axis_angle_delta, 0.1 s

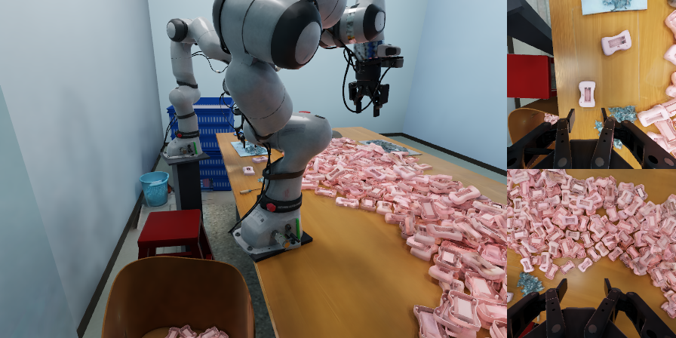R 340 -469 359, 18 0 -98, -2 -100 0, 70. L 165 37 140, 2 2 -100, 95 -32 2, 50. Camera -464 -1113 527, 46 81 -36, 87 -49 0

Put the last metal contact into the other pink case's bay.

right position: 0.0 0.0 0.0; rotation: -0.93 0.19 -0.33 0.1; gripper: 7.0
left position: -0.4 -0.1 0.2; rotation: -0.33 0.79 -0.51 1.9; gripper: 5.0
